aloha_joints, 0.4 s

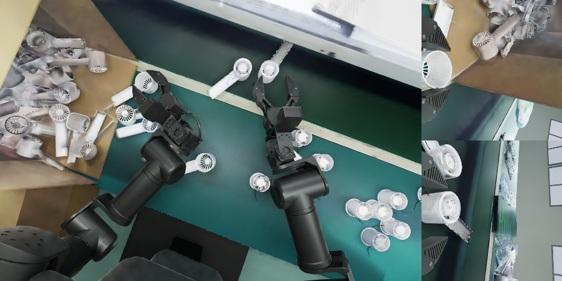R joints -6 -23 32 -103 -27 19 -15, 560 -55 61, 87 34 -34, 36 -93 -2, 73. L joints 7 6 -20 -105 22 -6 84, 412 320 58, 44 81 -39, 90 -41 15, 57. Camera 266 32 758, 7 4 -100, 36 -93 -1
[0.131, 0.106, -0.352, -1.825, 0.381, -0.108, 1.462, 0.53, -0.110, -0.403, 0.556, -1.797, -0.476, 0.334, -0.258, 0.67]

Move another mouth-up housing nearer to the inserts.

[0.131, 0.123, -0.351, -1.948, 0.393, 0.000, 1.510, 0.14, -0.016, -0.409, 0.513, -1.958, -0.516, 0.440, -0.413, 0.69]
